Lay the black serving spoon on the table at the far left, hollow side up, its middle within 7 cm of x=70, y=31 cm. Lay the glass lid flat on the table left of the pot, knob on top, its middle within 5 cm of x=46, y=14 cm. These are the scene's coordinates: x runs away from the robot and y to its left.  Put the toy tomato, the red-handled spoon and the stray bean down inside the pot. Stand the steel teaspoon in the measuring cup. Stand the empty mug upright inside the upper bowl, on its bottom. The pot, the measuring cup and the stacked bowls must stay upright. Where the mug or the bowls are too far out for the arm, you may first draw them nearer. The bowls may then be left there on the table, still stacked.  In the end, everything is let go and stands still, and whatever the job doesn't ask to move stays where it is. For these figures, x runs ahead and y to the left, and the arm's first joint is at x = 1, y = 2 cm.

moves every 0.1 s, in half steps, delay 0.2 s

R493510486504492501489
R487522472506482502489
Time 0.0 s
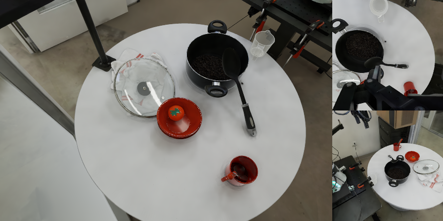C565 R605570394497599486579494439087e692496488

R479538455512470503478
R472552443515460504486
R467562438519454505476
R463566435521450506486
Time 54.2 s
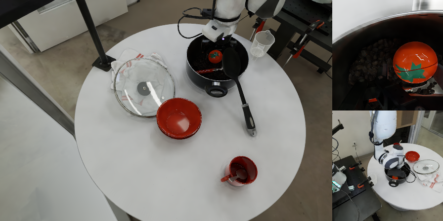C565 R553685399500600501600500494068e589520424

R506498502
hold
hold
hold
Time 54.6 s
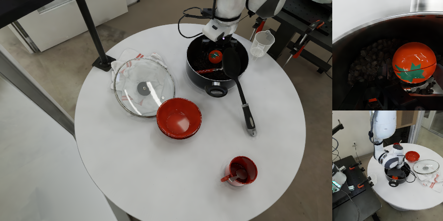C565 R553685399501600501600499494068e590519424

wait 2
R498474499
R498448499
R500410500
R501380502
R503358497
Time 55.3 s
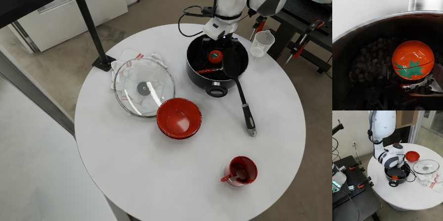C565 R553680399500600500600500494068e592515427

R504346491498502499500
R506340462494510498500
R508338436492520498500
R508342407488528497500
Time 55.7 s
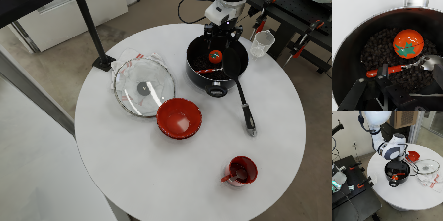C565 R552660396500600499600500492068e601502433

R509348387486532498500
R507362370484534498500
R504374358485536496500
R496394342485538496491
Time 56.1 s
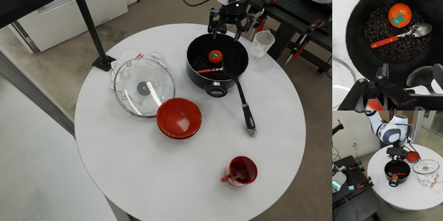C565 R553637381499600494598499479068e614491436

R491412328483540495491
R491436312481540495486
R492456302481538493492
R490484295482538491486
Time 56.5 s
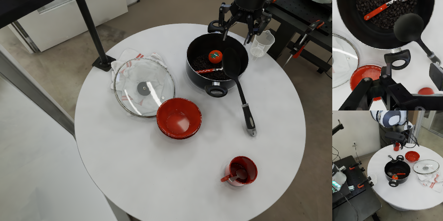C565 R553622359496599488592499461056e620488432

R485508289480538491492
R479536290482538491488
R473558294483536494494
R469580302483536494492
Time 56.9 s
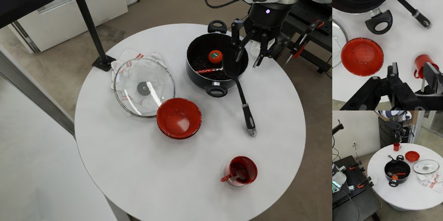C565 R554616331495598480584493446041e618493423

R468594308483536495500
R467610320484534498495
R467618332484532498500
R468626345485530500500
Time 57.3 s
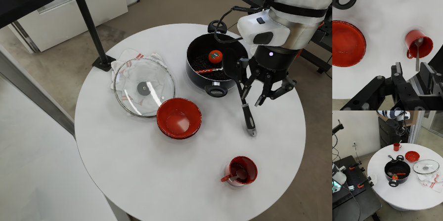C565 R554624306493596474573487432032e611505410

R470630356485530500500
R470628370487528501500
R473624381487524501500
R476604403489520501500
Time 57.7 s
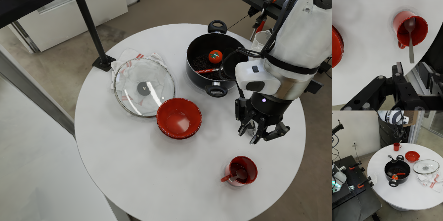C565 R553639288491595470562482423030e608521397

R478586420491516504500
R479560445493510504500
R481542462495506503500
R486530476
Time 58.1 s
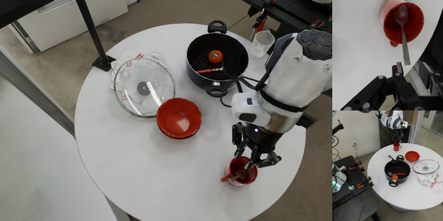C565 R551650277488594468555479419030e608534389

R488524482
R493526488
R496526491
R498526493
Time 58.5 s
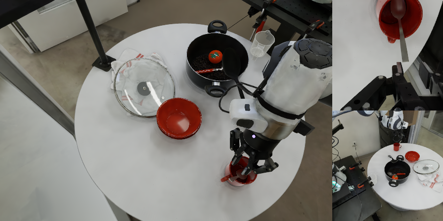C565 R550650275487593467554478419030e608538388

R500520494
R500510494
R499500496
R499496498
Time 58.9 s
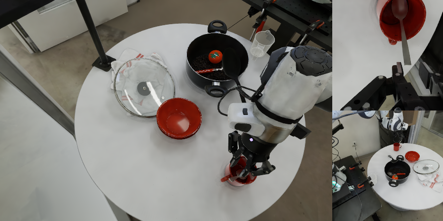C565 R550654275487594467554479419030e608541387

R500494500
R501496502
R503498503
R503498503
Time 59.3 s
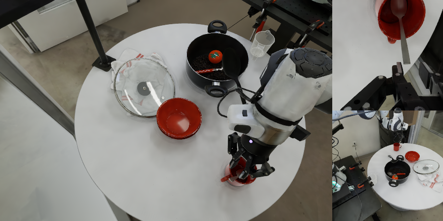C565 R549653274487593467554478419030e608542386

R503498505
R503498505
R503498505
R503498505
R500520494499488502500
R496542484499478504500
R492560475499472504500
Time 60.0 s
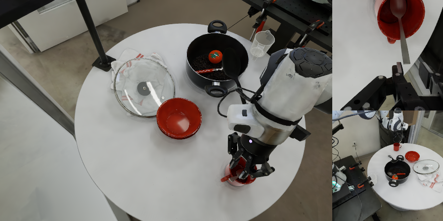C565 R549654274487593466554479419030e608543386

R486574465497472503500
R482566466496480501500
R480554472496488501500
R480534480498494499500
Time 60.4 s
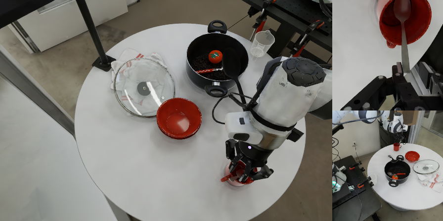C565 R550661272489593465565480426030e608549385

R481516485
R484506490
R487502493
R491504496
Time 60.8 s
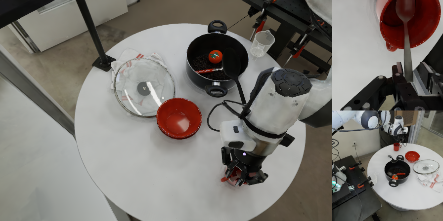C565 R549665270490593464566479428030e607556385

R492506498
R492506498500498500470
R492506500500498500470
R494504500500498500473
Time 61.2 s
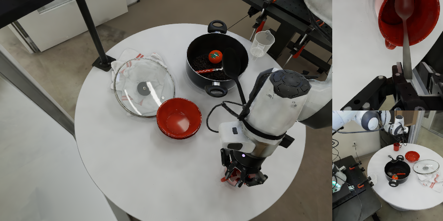C565 R548665269490593464566479428027e607557385

R498500499500500500483
R500500500499500502487
R502500501499500502487
R502500501500500500487
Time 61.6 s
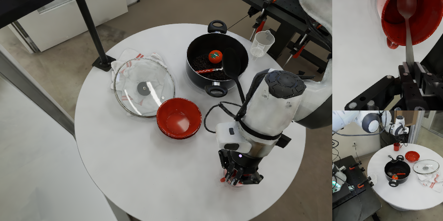C565 R547666269491593464567479429013e606559386

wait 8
R500476500
R497452497
R493420496
R490394497
R493378504
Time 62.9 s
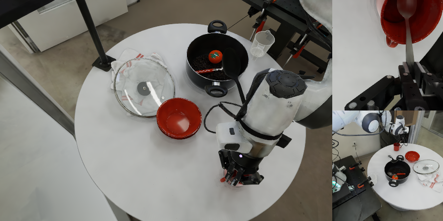C565 R547663268490592463567479429013e606557386

R496374514505502497490
R505384536509510498490
R514398557511518499490
R526418583515526500490
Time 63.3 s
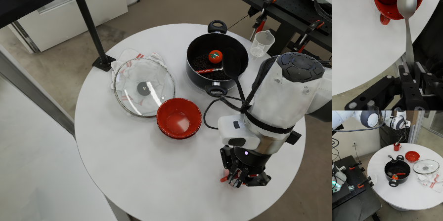C565 R544646266489592461567478429013e606547387

R531432603518532503490
R532436622519540505490
R536436631516544508490
R541432643516548508490
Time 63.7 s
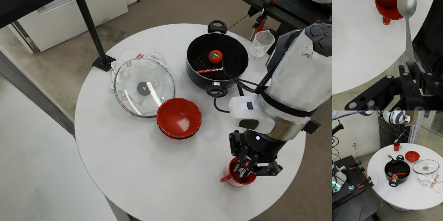C565 R547637274485594468557482420013e610532389

R545430650516550508490
R550428664518556509490
R554428673518560511490
R560432687520564511490
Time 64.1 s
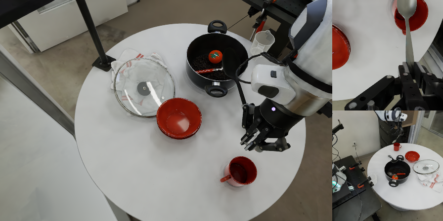C565 R551630290475595481538492408013e619515393

R568436698520568509490
R570444705520570509490
R572452705520570511490
R572460705520570511490
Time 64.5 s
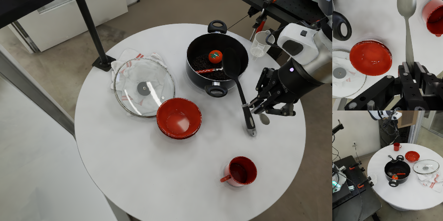C565 R558624315466594501508503400013e631500399

R571468701518570511490
R570474698517570513490
R569476694517568513490
R568478691517568513490
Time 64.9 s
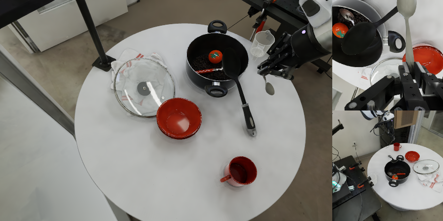C565 R567622343465591524473514405013e639491408

R569480688515568512490
R567482685515566514490
R565486685515566514490
R566490683515566514490
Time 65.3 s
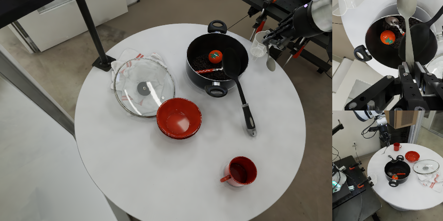C565 R576622371471585545442522422013e642486416

R566496681515566514490
R565500672515566514490
R564504666515564512490
R557504645512558511490
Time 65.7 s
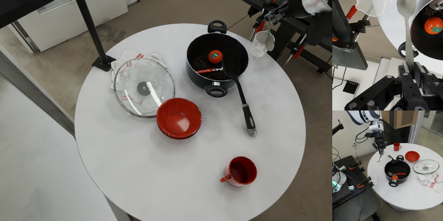C565 R585624398483577561418524447013e642483423

R553504628508554508490
R544500594505542505490
R536496567501534504490
R524492533499524502490
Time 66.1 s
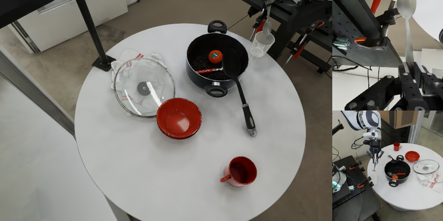C565 R592627420495571570407522471013e641482426

R517488513498516501490
R512486501496512501490
R511486497496510501490
R511486497494510498490
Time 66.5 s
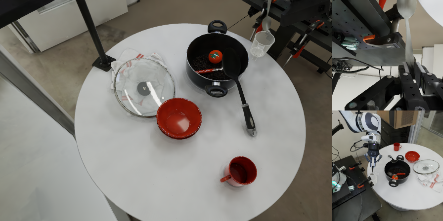C565 R593627424498570572405521477013e641482427

R511486497494508498490
R509488496496506499490
R507490498496504499490
R504496499
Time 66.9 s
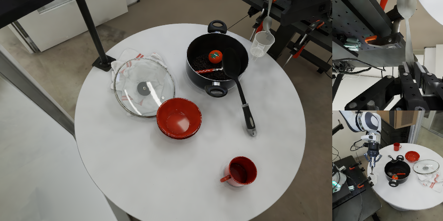C565 R594626424500571571404521479013e641482429

hold
hold
hold
hold
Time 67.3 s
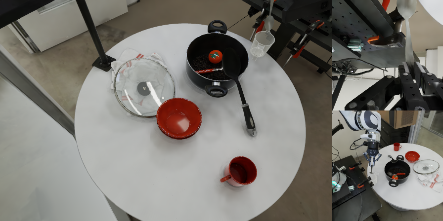C565 R595625424501572570404521480013e641481431

R498502499
R496502499
R496502499
R496502499
R496502499
R500522500508498502490
R504540501514496502490
R507564498515496504490
R509582490514496504490
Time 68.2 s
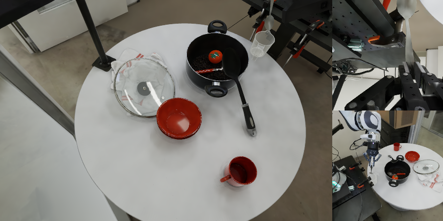C565 R596626425501571571404521480013e641482428

R506594485511498505490
R505598483509498504490
R503600482507498504490
R503600482505498503490
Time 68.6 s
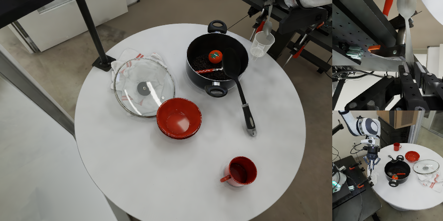C565 R598637425501568574404522480013e639487416

R505594483
R504588485
R502570486e503560424
R501556488e508550438
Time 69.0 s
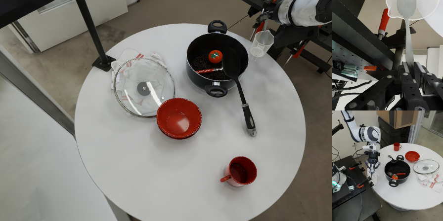C565 R599649423500566575405522480013e636495403

R499536489
R496522491
R493512494499498502515
R493506494498498501515
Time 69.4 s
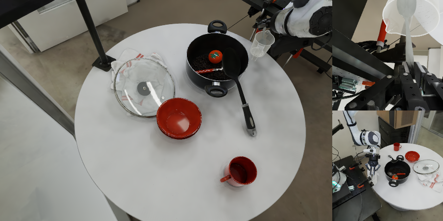C565 R600655422500566576404522481013e636501396

R493506496498498501515
R495506495498498501506
R497504497
R501504498
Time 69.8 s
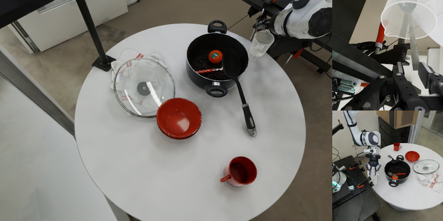C565 R599656422500566575404521481028e637501395

hold
hold
hold
hold
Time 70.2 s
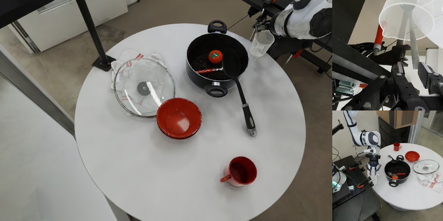C565 R599656421499566575404520480027e637502395

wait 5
R501474488
R500450477
R491440431492498498500
R485432391485498496500
R476452349474498495500
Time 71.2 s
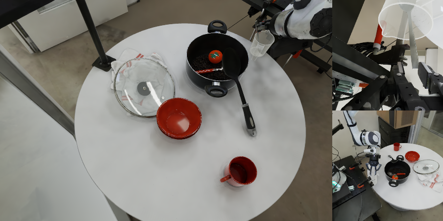C565 R599654419498567574404520479027e638500396

R471474327467496493500
R467494320465496493500
R465510319463496492500
R459520318463496492500
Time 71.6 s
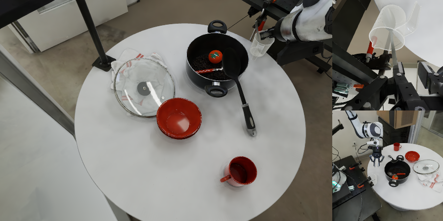C565 R594650395498578562405518474027e639497399

R455528319463496492500
R453536318463496492500
R454540314463496492500
R454542312463496492500
